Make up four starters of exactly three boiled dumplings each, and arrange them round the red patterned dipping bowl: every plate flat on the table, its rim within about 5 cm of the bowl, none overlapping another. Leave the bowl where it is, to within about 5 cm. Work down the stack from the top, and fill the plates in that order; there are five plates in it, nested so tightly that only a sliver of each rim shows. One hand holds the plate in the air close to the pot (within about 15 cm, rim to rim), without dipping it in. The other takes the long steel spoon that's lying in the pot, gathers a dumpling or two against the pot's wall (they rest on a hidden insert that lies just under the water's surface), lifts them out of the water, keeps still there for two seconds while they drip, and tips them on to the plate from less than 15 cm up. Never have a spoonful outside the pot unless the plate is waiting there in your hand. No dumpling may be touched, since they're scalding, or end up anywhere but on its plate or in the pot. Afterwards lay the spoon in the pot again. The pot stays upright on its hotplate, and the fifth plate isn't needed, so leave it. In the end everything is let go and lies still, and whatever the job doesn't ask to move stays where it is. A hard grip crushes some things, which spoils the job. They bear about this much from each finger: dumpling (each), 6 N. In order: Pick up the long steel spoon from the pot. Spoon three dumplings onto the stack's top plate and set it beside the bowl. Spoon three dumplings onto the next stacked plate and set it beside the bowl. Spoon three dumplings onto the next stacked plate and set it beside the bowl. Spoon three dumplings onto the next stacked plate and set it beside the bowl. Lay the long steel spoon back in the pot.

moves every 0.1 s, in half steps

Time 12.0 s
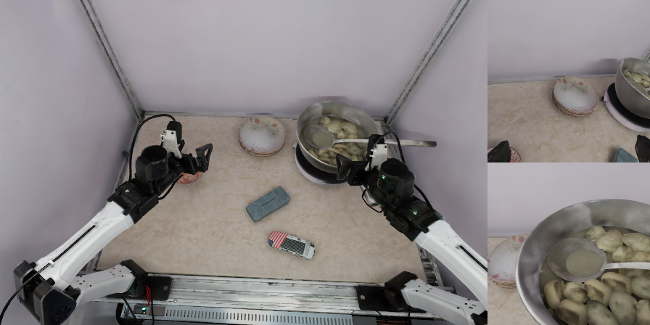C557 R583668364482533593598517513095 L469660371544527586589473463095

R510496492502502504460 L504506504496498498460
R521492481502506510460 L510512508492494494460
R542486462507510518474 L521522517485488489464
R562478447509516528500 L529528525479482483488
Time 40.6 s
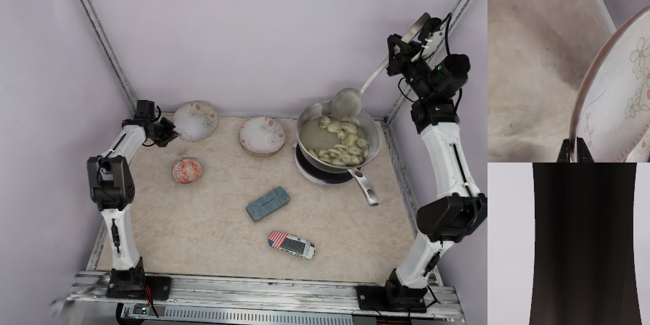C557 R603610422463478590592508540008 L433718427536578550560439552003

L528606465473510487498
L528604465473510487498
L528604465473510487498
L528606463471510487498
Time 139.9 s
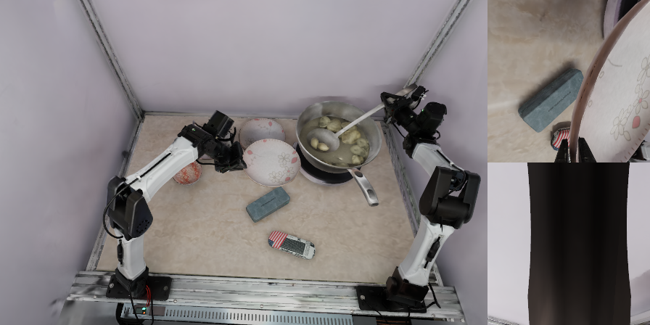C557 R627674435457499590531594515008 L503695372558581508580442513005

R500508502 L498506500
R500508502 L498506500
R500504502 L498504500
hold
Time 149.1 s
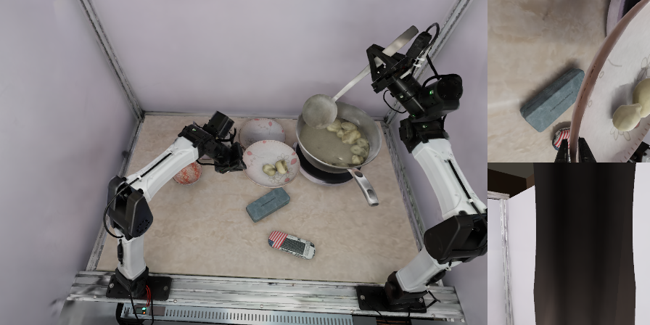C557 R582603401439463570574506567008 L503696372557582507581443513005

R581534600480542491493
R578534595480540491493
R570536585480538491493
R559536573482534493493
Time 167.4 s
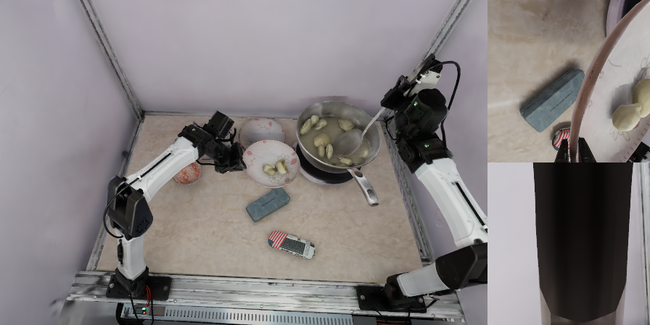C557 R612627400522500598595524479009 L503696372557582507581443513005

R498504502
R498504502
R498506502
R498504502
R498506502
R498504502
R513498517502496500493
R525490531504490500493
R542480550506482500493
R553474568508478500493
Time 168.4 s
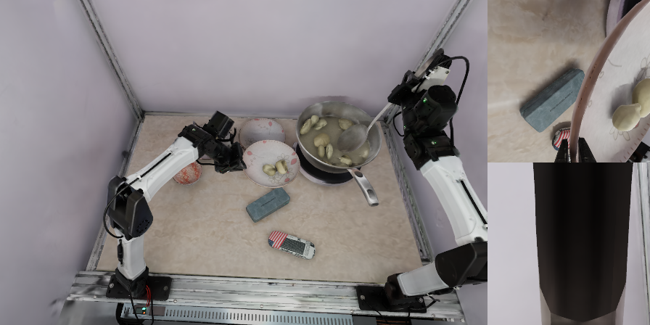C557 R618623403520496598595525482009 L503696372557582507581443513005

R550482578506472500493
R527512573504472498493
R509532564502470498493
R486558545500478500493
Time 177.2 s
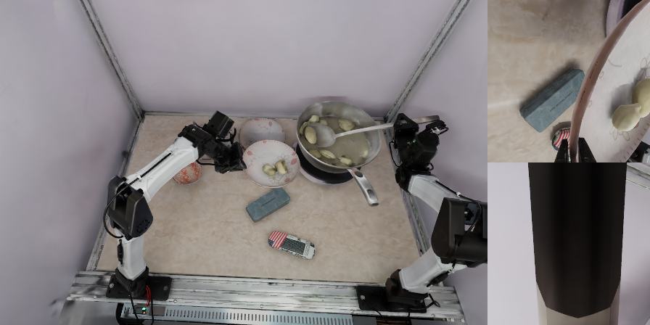C557 R635673409513500599535594496009 L503696372557582507581443513005

R459426534502480500492
R438436547502472500493
R434464547498470500492
R418492554492466500492
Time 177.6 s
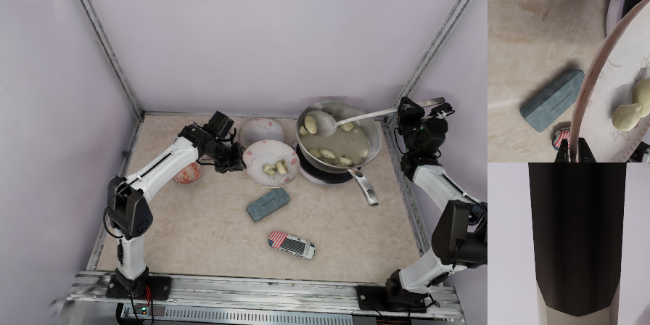C557 R631657413504491600536593506009 L503696372557582507581443513005

R409520564488464499493
R403532572484462499492
R399534569486462495493
R397526563490462492493
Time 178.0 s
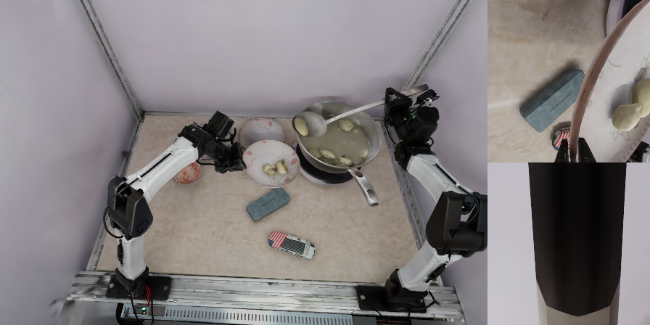C557 R619656421488492599535593511009 L503696372557582507581443513005

R396518555494462490492
R392516553496464490492
R392518549495464488493
R390520549495466488492
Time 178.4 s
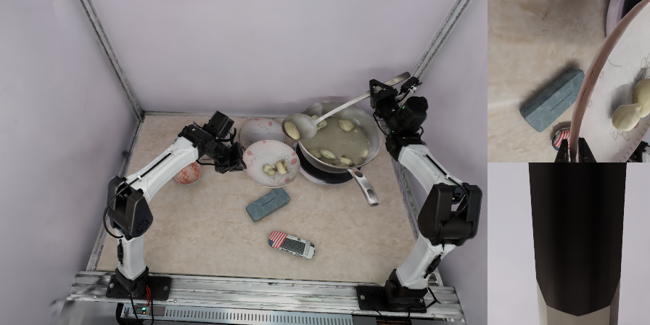C557 R606652427472490595537591520009 L503696372557582507581443513005

R418528538494474490493
R417528534493476488493
R413528532493474488492
R400520537497472486493
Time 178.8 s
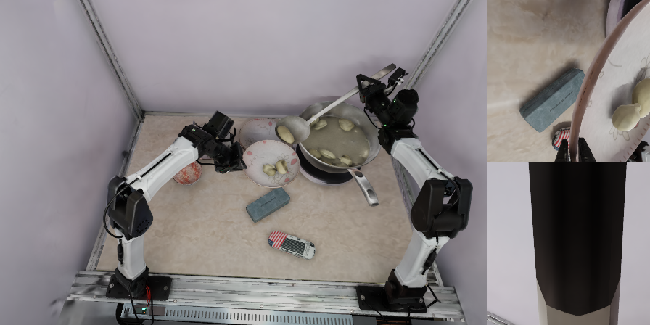C557 R595650431461488591538588528009 L503696372557582507581443513005

R393504523505472482492
R396494509511476479492
R419476484521484475492
R438456467531490475492
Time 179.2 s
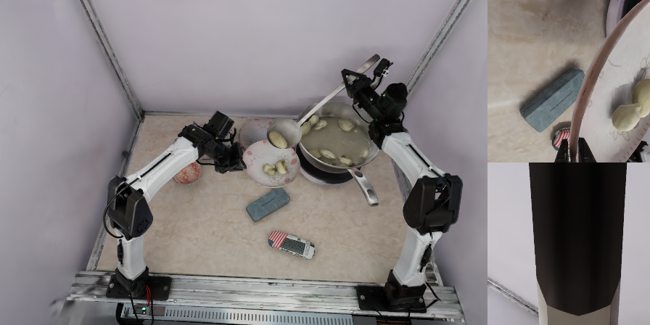C557 R582645431449485585541582540009 L503696372557582507581443513005

R450446450539496474492
R455428434547498474492
R452418414551500474492
R448406404557498473493
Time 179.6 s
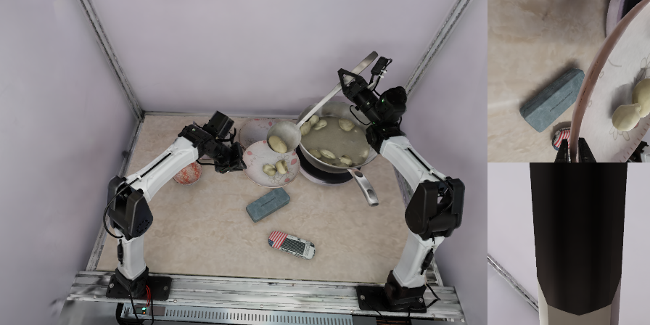C557 R577638423446475580550568554009 L503696372557582507581443513005

R448416402555500475492
R450430406553500476492
R461458430539502480492
R461470434535502482492
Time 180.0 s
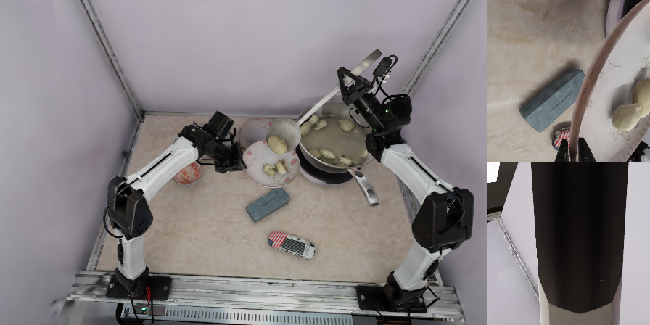C557 R571627410442462572555547569009 L503696372557582507581443513005

R459476432535502482492
R459480434531502483492
R455476426533502482492
R456470418535502482492
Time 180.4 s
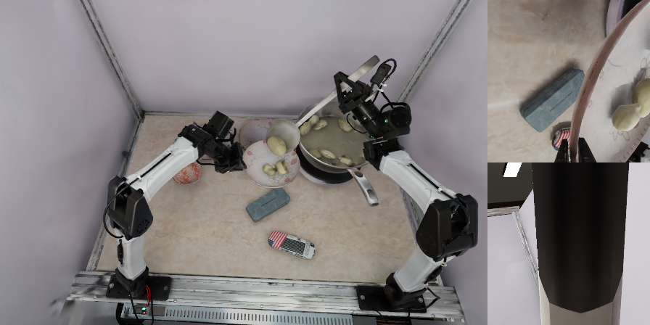C557 R566624400439456566557533575009 L503696372557582507581443513005

R458476422535502482492
R456478418537502482492
R454482418537502480492
R457492430533504482492
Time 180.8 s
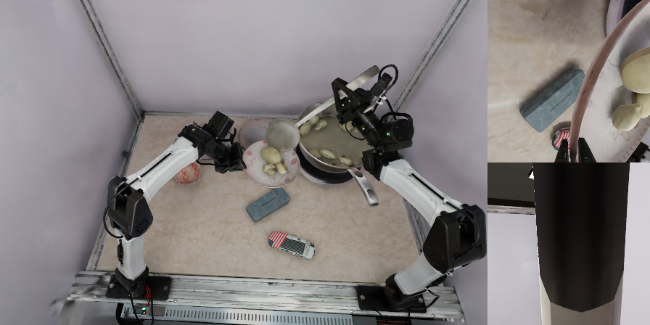C557 R561618387435449556558514580009 L503696372557582507581443513005

R459490438531504483492
R463484446531504483492
R485474489517506485492
R503462526505508488493
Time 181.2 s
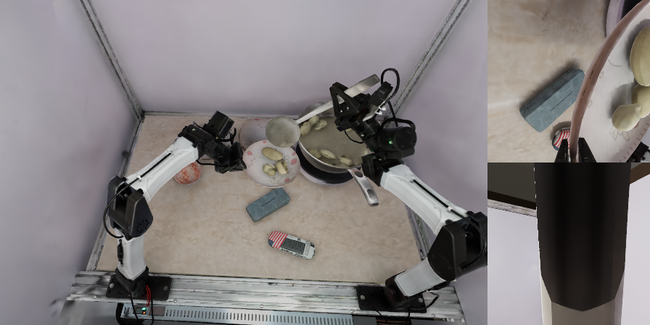C557 R557613378432445548559499581009 L503696372557582507581443513005

R529464559494514492492
R546476582486520493492
R549512598478522491492
R547542614467524489493
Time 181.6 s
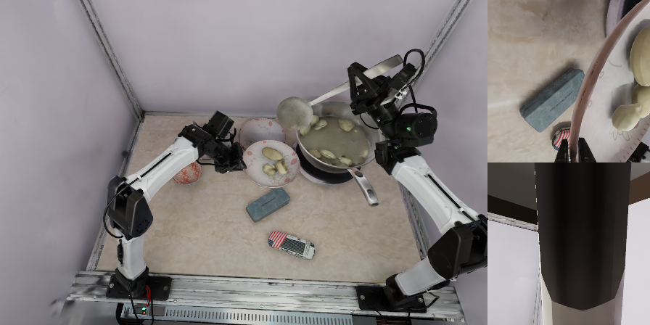C557 R566601382436442551565495576009 L503696372557582507581443513005

R547552618463524490492
R549550614465524490493
R557544612468528491492
R561540609470528491492
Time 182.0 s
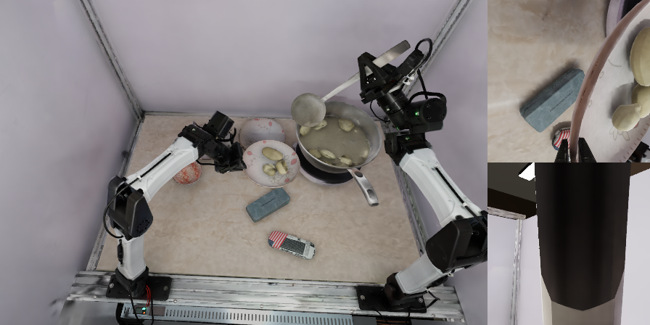C557 R575602392440449562572499570009 L503696372557582507581443513005

R563542609470530493492
R569544613470532493492
R573546615470532495493
R573546615470532495492
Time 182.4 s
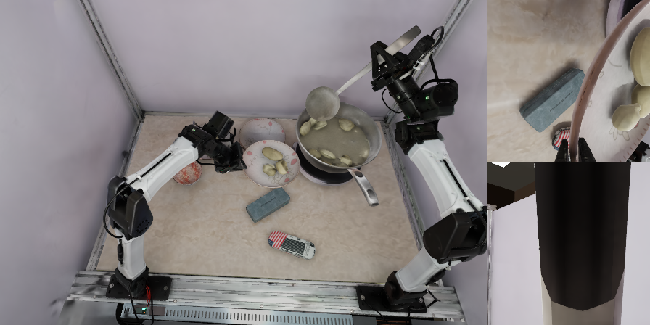C557 R585601402446455571579502561009 L503696372557582507581443513005

R571548609470532495493
R563550601472528495493
R554550590474526495493
R546548580476522497492
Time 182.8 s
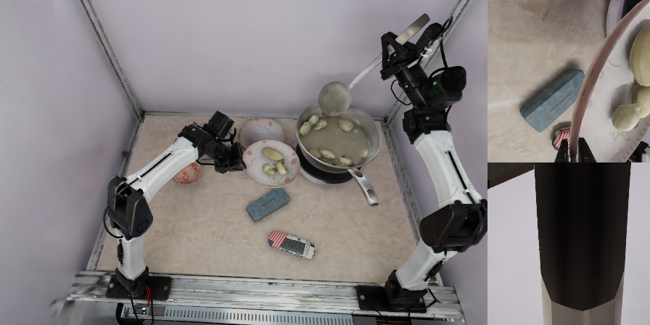C557 R593602411454460579585504552009 L503696372557582507581443513005

R539548572478520497492
R533546563480516497493
R529544557482514497492
R526544553482514499492
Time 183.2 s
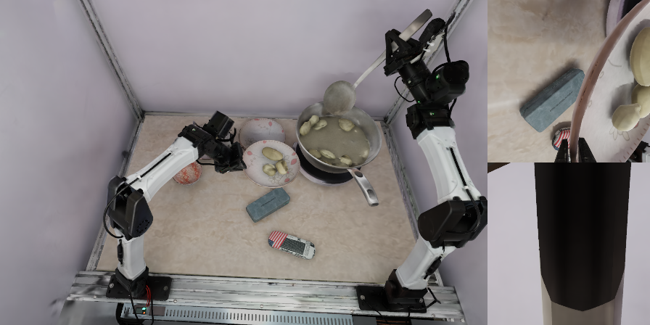C557 R597602415457463583588506548009 L503696372557582507581443513005

R524542553484514499492
R524542553484514499493
R526542553484514497493
R524542551486512497493
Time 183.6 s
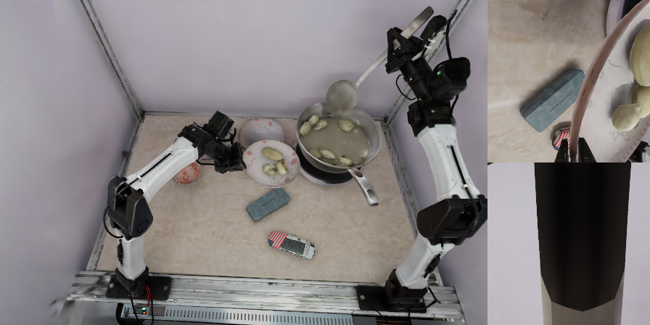C557 R599602417459465584589506546009 L503696372557582507581443513005

R520542545486512499492
R516542541486510499492
R512542538488508499493
R510538536488508499493
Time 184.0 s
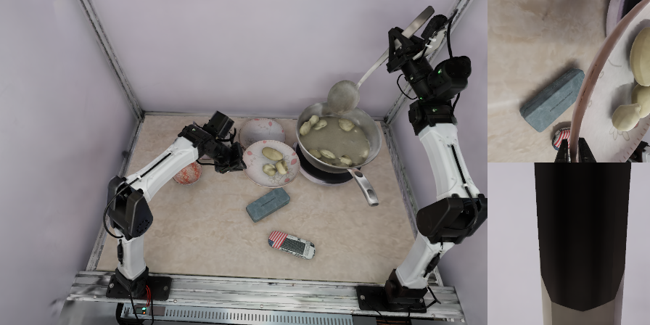C557 R600603418460466585589507544009 L503696372557582507581443513005

R510538536490508498493
R510536534490508498493
R507528524492506498492
R502512510
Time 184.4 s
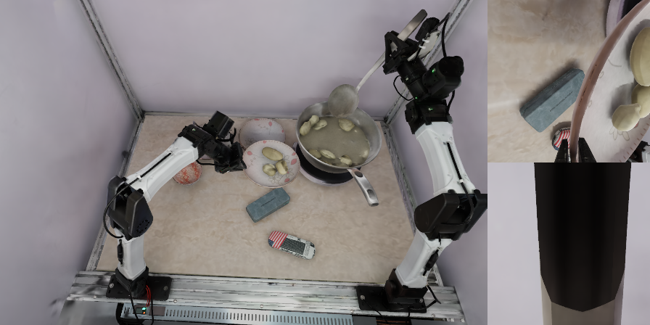C557 R601609423463472588591509541009 L503696372557582507581443513005

R500494496
R498484490
R498482490
R496486490
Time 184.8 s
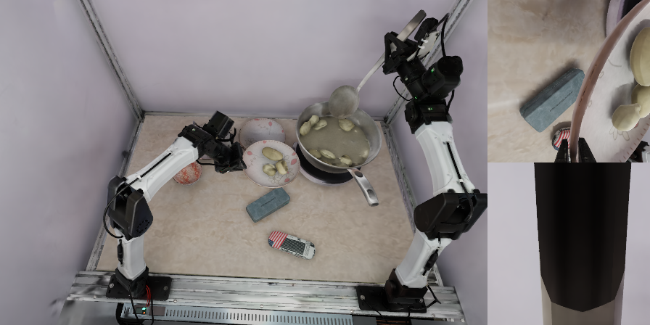C557 R602609423464472589591508540009 L503696372557582507581443513005

R496488490
R498490492
R498492492
R498490492
R498492494
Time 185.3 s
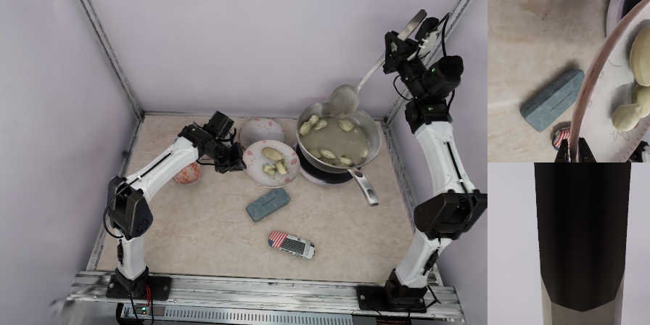C557 R602609423464471589591508540009 L503696372557582507581443513005

R498492494
R498494494
R498496494
R498496496
R498498496
R498498496
R498498496
R498498496
